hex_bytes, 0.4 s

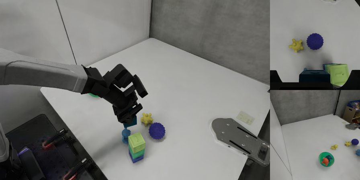R -30 504 368, 53 83 17, 32 -1 -95, 45. Camera 721, 0 69 73, 100 0 0

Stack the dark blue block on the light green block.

89BA7379A8307E5788FFF
